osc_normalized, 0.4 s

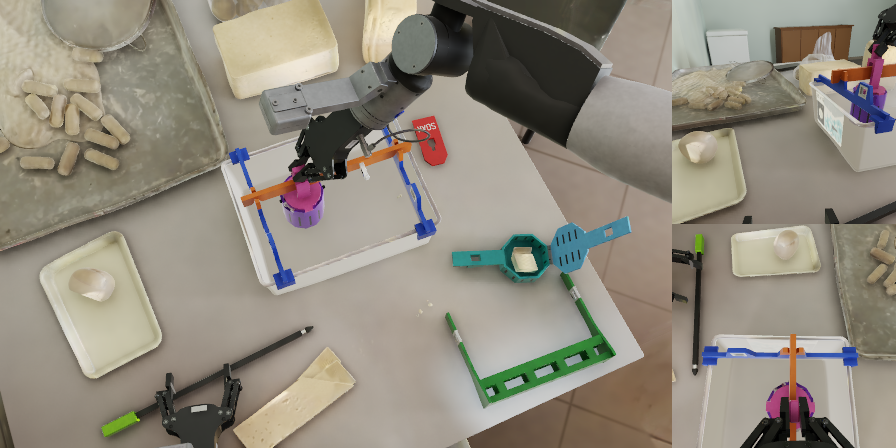R 524 -61 170, 3 61 -80, 100 -4 1, 8. L 341 162 49, 92 -23 -31, -24 -97 0, 70. Camera 181 27 968, 30 -12 -94, -38 -93 0

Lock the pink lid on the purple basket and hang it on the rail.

[0.003, 0.001, -0.046, 0.000, 0.000, 0.000, 1.00, 0.000, 0.000, 0.000, 0.000, 0.000, 0.000, -1.00]
